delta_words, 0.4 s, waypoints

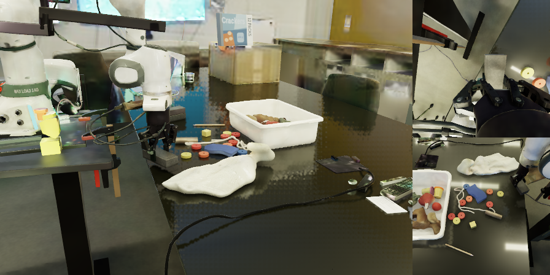R -151 424 1017, 0 100 0, 71 0 71, 50. Camera 463, 0 33 94, 100 0 0

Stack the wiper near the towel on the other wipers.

R left 5 up 82 away 88 ccw 13 tipleft 1 close 39
